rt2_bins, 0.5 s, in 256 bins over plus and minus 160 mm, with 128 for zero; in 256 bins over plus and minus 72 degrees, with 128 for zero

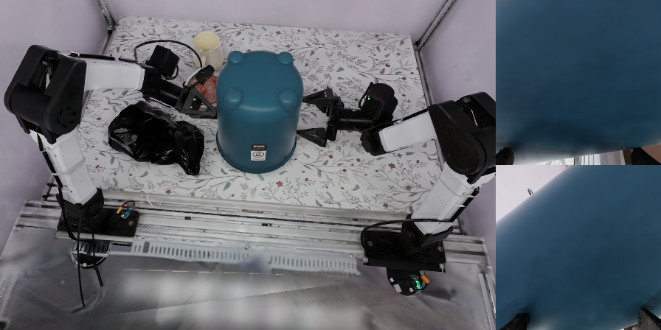R 294 -117 133, 4 100 -8, -46 -5 -88, 94. L 290 123 123, -26 -94 -22, -49 -7 87, 94. Camera -155 4 768, 42 2 -91, 8 -100 2

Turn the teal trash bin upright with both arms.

0 131 127 168 130 113 131 1 128 125 171 125 114 130 0
